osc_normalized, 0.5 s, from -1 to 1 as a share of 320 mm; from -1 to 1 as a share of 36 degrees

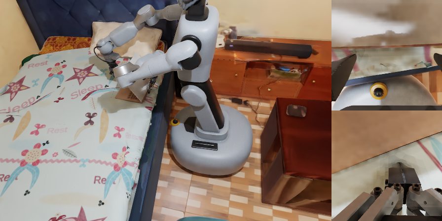R 546 -97 237, -22 16 -96, 42 90 6, 0. L 309 -78 231, 27 -3 -96, -12 -99 0, 98. Camera -147 1185 1489, 18 -64 -75, -98 -21 -6

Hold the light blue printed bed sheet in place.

[0.001, 0.003, -0.015, 0.000, 0.000, 0.000, 1.00, -0.003, -0.003, -0.018, 0.000, 0.000, 0.000, -1.00]
